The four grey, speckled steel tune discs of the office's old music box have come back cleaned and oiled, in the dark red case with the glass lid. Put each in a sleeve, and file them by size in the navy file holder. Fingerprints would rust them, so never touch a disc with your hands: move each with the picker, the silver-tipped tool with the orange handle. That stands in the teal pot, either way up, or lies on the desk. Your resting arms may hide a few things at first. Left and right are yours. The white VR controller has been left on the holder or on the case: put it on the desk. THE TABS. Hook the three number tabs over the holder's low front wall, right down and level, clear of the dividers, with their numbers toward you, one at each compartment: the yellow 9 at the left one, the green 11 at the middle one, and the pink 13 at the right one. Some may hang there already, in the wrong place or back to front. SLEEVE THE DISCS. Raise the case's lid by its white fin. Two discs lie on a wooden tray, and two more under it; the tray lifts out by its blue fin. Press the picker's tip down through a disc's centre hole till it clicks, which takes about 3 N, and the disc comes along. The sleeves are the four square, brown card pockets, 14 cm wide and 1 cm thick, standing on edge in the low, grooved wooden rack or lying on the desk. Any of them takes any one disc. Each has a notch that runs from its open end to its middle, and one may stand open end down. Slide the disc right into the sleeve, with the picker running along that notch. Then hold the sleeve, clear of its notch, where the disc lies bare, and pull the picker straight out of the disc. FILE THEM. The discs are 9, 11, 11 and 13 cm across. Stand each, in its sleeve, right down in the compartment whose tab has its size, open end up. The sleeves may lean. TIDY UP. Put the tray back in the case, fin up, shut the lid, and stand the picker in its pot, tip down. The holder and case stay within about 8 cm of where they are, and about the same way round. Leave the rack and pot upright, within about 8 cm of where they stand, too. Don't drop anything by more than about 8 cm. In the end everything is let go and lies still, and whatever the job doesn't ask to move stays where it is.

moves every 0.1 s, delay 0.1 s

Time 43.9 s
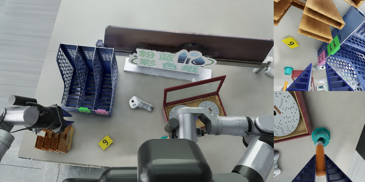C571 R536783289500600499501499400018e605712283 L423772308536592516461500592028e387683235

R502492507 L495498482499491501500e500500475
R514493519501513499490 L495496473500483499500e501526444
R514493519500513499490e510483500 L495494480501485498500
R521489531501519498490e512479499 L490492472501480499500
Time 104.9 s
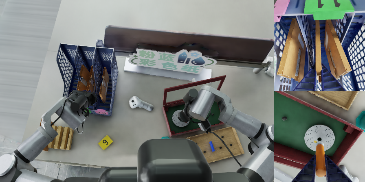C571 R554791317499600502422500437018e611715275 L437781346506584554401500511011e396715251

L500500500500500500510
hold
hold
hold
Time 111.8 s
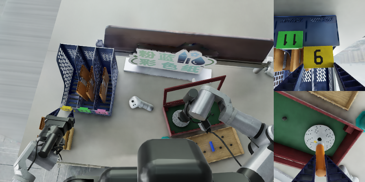C571 R554791317499600502422500437018e611716275 L412782323509565575401501511062e393708209

L500509502
L500502501
hold
hold
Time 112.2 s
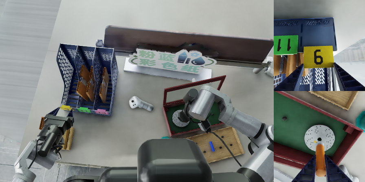C571 R554791317499600502422500437018e611716275 L411785324509565576401501511062e393710211

L500501503
L500502505499499501500
L500506507
L502507508498500500500
L500510504
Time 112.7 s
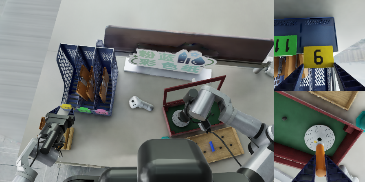C571 R554791317499600502422500437018e611716275 L411786326508566575401500510062e393712212

L499509502
L499508501
L500506500
L500503500
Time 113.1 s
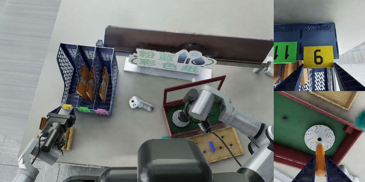C571 R554791317499600502422500437018e611716275 L411790327508567574401500510062e394714214

hold
hold
hold
L500500501500500500514
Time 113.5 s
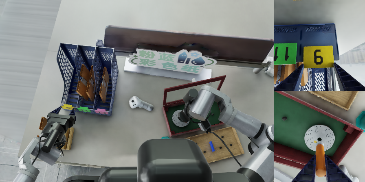C571 R554791317499600502422500437018e611716275 L411790327508567574401500510062e394714214

L500500501500500500512
L500500500500500500508
hold
hold
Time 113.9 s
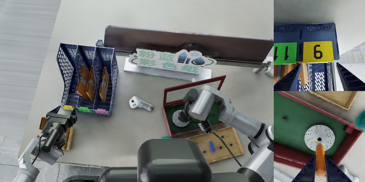C571 R554791317499600502422500437018e611716275 L411790327508566574401500510073e394714214

hold
L499494492
L499487485
L498474473496496500500
L498465464491491500500
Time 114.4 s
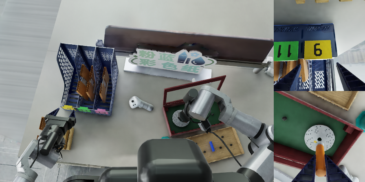C571 R554791317499600502422500437018e611716275 L410787322507568573400500509073e393709211

L493461456484489499500
L486461451478489498500
L476469449482496500500e504430486
L468478448488503500500e517442475
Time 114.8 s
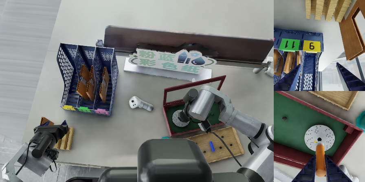C571 R554791317499600502422500437018e611716275 L405772303499583555400503494073e392687204

L460488445495505500500
L457492444500507502500
L460499445503506502500e532502456
L470500459504504502500e528516460
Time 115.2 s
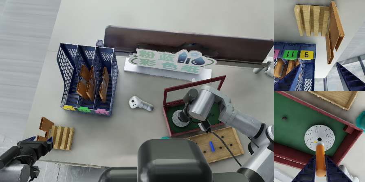C571 R554791317499600502422500437018e611716275 L393768285503587549400502503073e399672193

L471504454507505502500e534535455
L482504470505504501500
L492509491e506517492
L499512506
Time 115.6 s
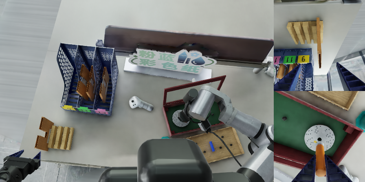C571 R554791317499600502422500437018e611716275 L384770272504584554400499509073e408680180

L501509506
L500503503
hold
hold
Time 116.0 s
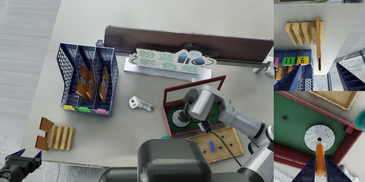C571 R554791317499600502422500437018e611716275 L384773273504584554400500509073e406682181

hold
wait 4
R500503501 L500504502500500499460
R499506501 L500508504500500499460
R499509500 L500511507500500500460
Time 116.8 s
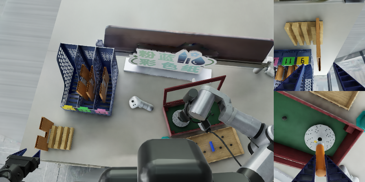C571 R554791318499600502422500437018e611716275 L384774274505584554400500509050e405683182

R500511500 L500513509500500500478
R500510500 L501513509500501500491
R500509500 L501513508
R500509500 L501513508
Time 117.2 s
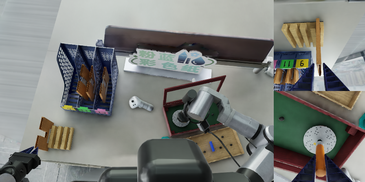C571 R554795318499600502422500437018e610718275 L384779277505584554400500510019e402685186

R501510499 L501514509
R500508499 L500511507
R500506500 L500508505
R500503500 L499504502
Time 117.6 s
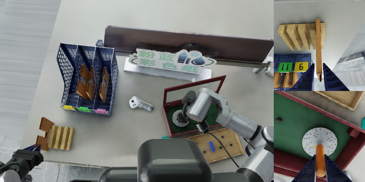C571 R554798318499600502422500437018e610719275 L384783280506584554400500510019e400687189

hold
hold
hold
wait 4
L500500500501499500481
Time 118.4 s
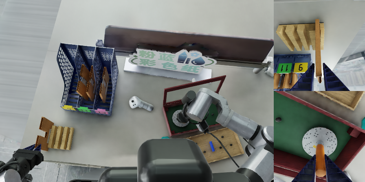C571 R554798318499600502422500437018e610719275 L384784281505584554400500510019e399688189

L500500500501499500481
L501500500500500500491
L501500501500500500491
L501500501500500500491
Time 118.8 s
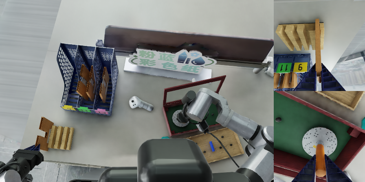C571 R554798318499600502422500437018e610719275 L384784280505584554400500509010e399688189

hold
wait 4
R501493500 L500493500
R501485500 L500487500
R500470502 L500477500
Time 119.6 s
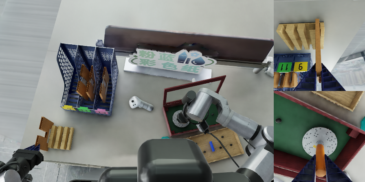C571 R554797317499600501422500437018e610718275 L384782281505584554400500509010e400686189

R499461503 L501470500
R490456502502499503490 L516468503503499495491
R481456500503499506490 L531469505505497489491
R466457500507499511490 L547473509507498484491
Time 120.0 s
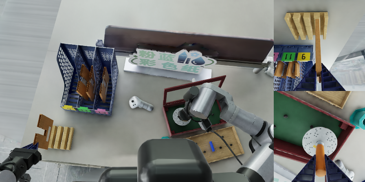C571 R552782317496600501422498437018e611713277 L389771281509582556400506508010e403683185

R455457500510499514490 L556477513509499481491
R453455499510498515490 L560480518510503480491
R455452501510497515490 L560483520510506480491
R457449505510496515490 L559486524509509481491
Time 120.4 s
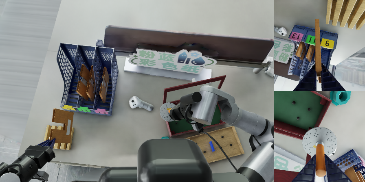C571 R535765317478597514424492436018e611710278 L412762286532570564406532511010e407689181

R458449507510496515490 L559488526508511482491
R458450509510497515490 L558490529507513484491
R457451509510496515490 L557492530505515486491
R454454510509497516490e479509512 L557494531502516489491
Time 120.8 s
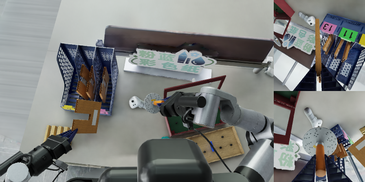C571 R517745321458587525429486431018e608710282 L436757296558552562420552530010e402700188

R451457511508497516490e474513512 L557495531500517492491
R447464511506498516490 L557496530496516495491
R445469512505499517490 L556497529493514498491
R456491507503499513490 L558498526488511503491
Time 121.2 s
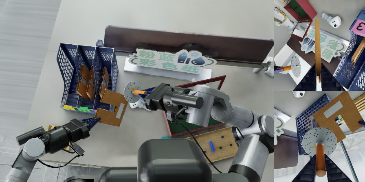C571 R497728326439572533436479426018e598714287 L460756307576547545435562544010e392705212

R468508504502500509490 L555498522486508505491
R485511501500500504490 L536496512492506505491
R496510498e496512494 L526497508492503505491
R502510500e500511493 L527498508489500506491
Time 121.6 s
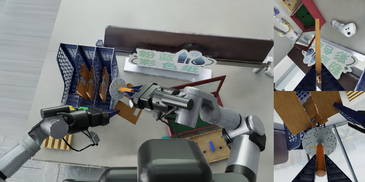C571 R486729328431564535439474425018e592720287 L478756314575559529434565538010e388697239

R501507500 L519496505495501504491
L509497501
L502501499
hold
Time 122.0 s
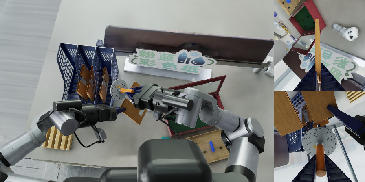C571 R486732328431564535438474426018e592723285 L484755316573564525431564534010e389695248

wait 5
R501501500
R502501501
R504503502
R506504503
R507506502
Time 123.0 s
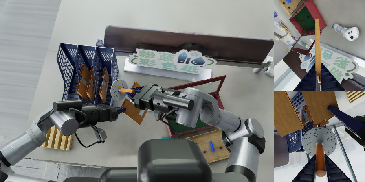C571 R487733328431563535439474425018e593723284 L484755316573564525432564534010e389695248

R508507501
R508508499
R509509498
R512513495
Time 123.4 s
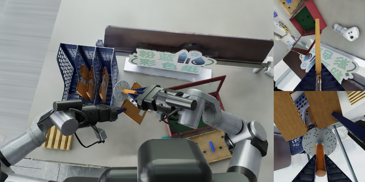C571 R490736328431563535439474425018e596725281 L484755316573564525432564534010e389695248

R514517494
R515519494
R516519494
R516520493e513512477
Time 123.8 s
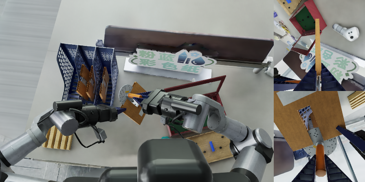C571 R495743326431563535439474425018e601728274 L484755316573564525432564534010e389695248

R516519493e512512476
R514518493
R515517495
R513515495
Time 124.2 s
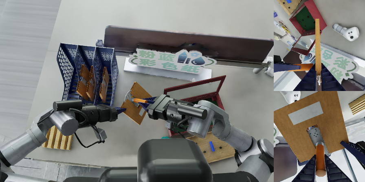C571 R501750322431563535439474425018e606731266 L484755316573564525432564534010e389695248

R512514495
R508510497
R507507498
R504503500
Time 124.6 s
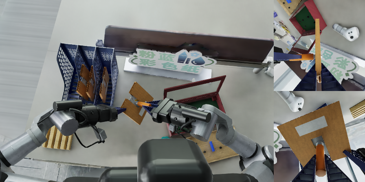C571 R504755321431563535439474425018e609732260 L484755316573564525432564534010e389695248

R502501500
hold
hold
R502498500
R504496499
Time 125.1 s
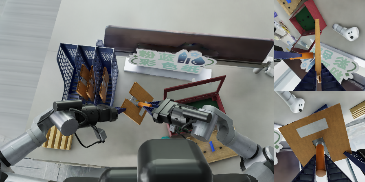C571 R505756320431563535439474425018e610732259 L484755316573564525432564534010e389695248

R506495497
R507493497
R507492497
R508493497
